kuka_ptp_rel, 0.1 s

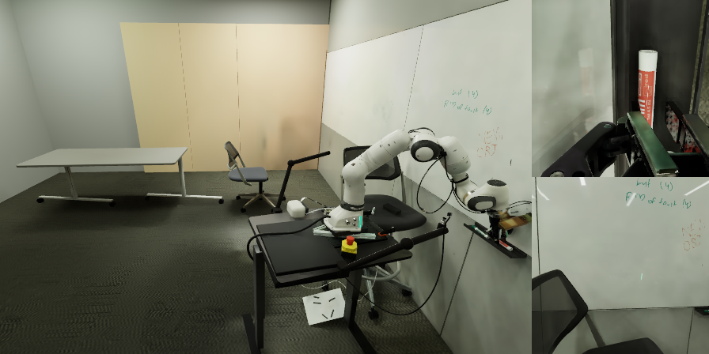R joints -52 43 21 -104 -14 164 -105, 622 -374 36, 35 -6 -93, -92 19 -36, 25. Camera -825 -1224 824, 23 91 -35, 97 -24 0

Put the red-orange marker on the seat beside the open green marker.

GRIP(25.3)
